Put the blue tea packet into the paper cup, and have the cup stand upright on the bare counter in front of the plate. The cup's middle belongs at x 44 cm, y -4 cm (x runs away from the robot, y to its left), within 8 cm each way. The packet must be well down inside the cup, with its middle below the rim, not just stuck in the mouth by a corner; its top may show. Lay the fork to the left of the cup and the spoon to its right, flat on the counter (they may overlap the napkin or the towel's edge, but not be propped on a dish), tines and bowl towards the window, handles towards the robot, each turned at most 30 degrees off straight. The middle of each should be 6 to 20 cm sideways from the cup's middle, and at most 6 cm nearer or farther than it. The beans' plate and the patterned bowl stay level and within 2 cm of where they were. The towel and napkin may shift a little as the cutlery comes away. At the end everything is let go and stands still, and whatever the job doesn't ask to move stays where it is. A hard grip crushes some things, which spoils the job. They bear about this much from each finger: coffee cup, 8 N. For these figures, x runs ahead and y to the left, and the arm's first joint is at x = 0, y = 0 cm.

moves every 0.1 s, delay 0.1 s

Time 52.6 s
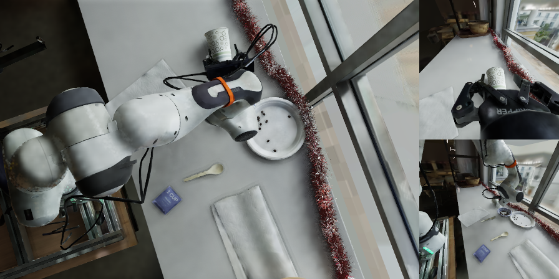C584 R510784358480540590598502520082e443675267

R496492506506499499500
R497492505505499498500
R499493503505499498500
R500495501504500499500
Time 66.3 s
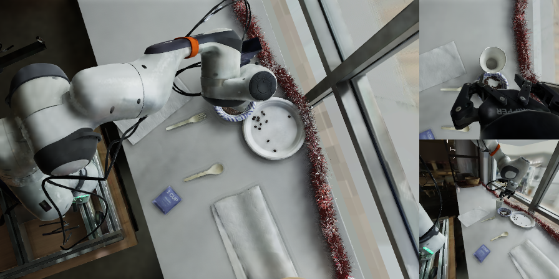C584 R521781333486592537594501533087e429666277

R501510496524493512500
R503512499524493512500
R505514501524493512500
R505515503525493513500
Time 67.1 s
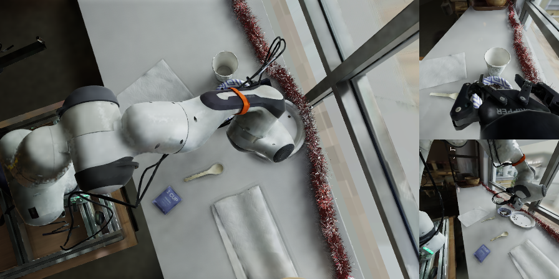C584 R521789329465561571590501543088e446679269

R502505508516495509500
R501506506516495509500
R501507504516495509500
R501508503516495509500
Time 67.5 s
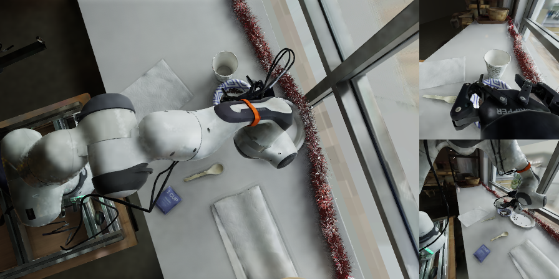C584 R521791331460548578589500546088e453686267

R502506503513495508500
R502503502509496506500
R502500502505497505500
R501497502503497504500
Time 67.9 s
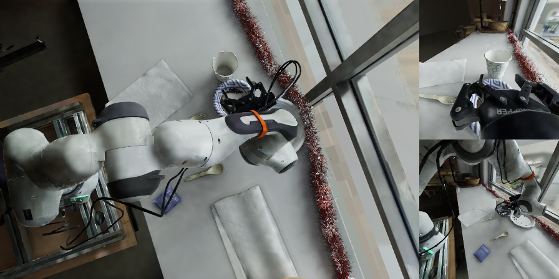C584 R521794331456537582588498548088e458694264

R501494502502498504500
R500495501502498504500
R500497500501499504500
R499500498500499503500
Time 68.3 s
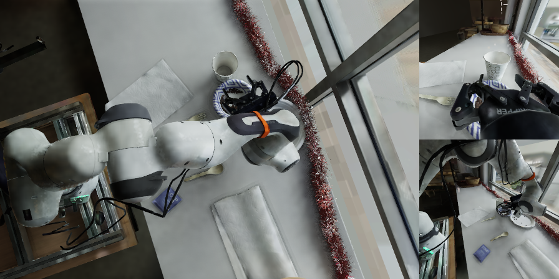C584 R521793332454535582587498550088e459695264

R499501498
R499501499
R498501499
R498501500
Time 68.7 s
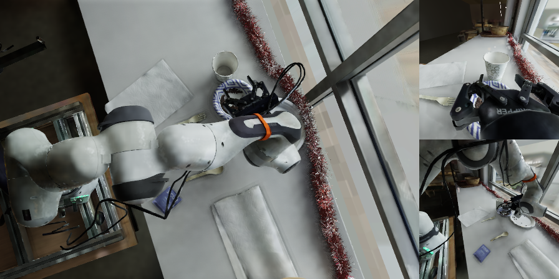C584 R522793332453533582587499550088e460697263

R498501499
hold
hold
hold
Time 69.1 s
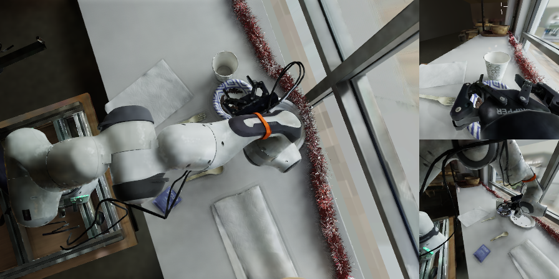C584 R521793332453533581586500550088e460697263

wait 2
R493503512
R487507525
R482511534
R480515538
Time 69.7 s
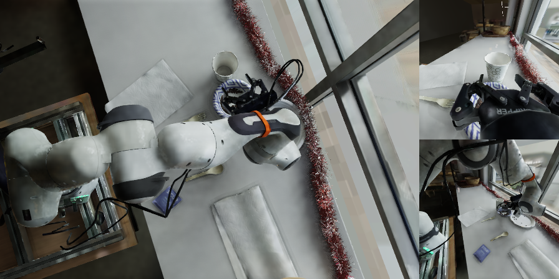C584 R519793334451533581586500552088e459697264

R483515533
R487513527499504499500
R492510520500505499500
R495507515501505499500
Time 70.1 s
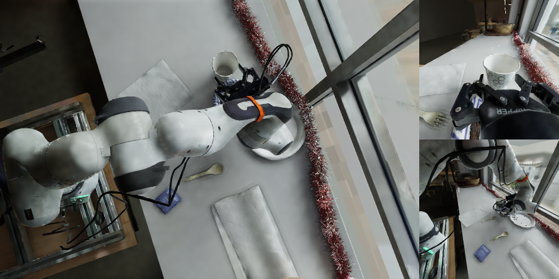C584 R513797344449534579584501554088e458697268

R498505510501505499500
R500503508501505499500
R501503506501504498500
R501502506501504498500
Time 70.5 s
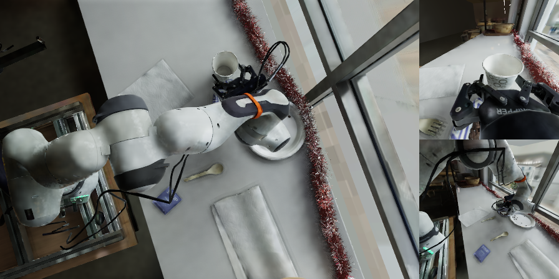C584 R512798346449534579585502553088e458697269

R501502505501504498500
R502502505501504498500
R502502505500504498494
R502503505500504498494
R500502504501503498500
R499500502
hold
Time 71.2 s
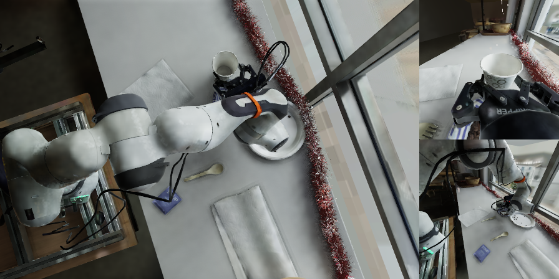C584 R512799347452534581586501551082e458697270

R499497499
R500497499
R500498499
hold
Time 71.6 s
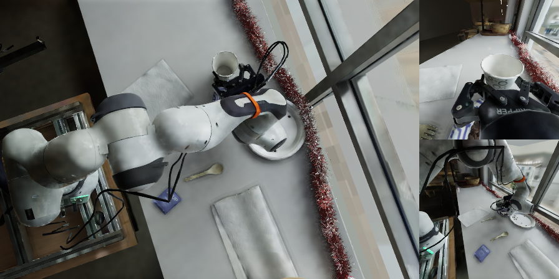C584 R512799348453534581586500550082e458696270

hold
R499497498
R498492498
R497487497
R496483497
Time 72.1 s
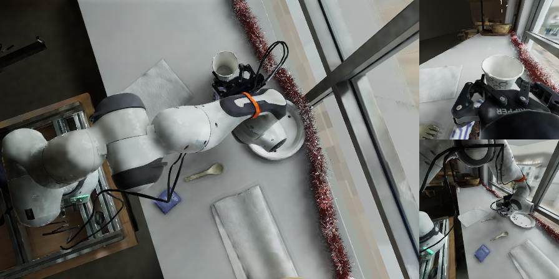C584 R512798347453534582587500550082e457695269

R495474497
R494466496
R493459496
R492454495
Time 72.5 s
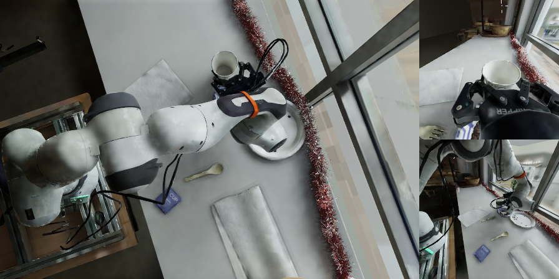C584 R512793347454534582587498550082e455691269

R492465495499500503500
R492477496499499504500
R492489496499499505500
R493496497499499505500
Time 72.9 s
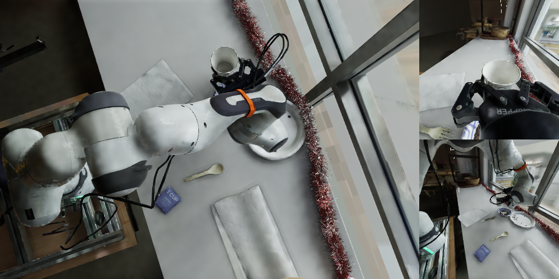C584 R511782347455535582587496549082e451684268

R495499497499499505500
R496498498499499504500
R498497498499498503500
R499497499
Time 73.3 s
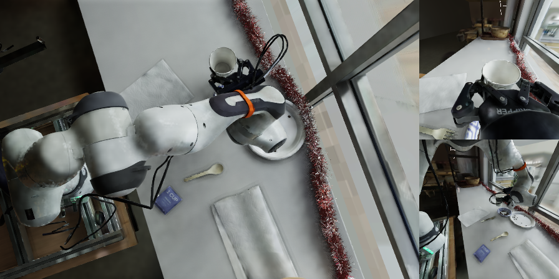C584 R510782346454534582587499549082e450683267

hold
hold
hold
hold
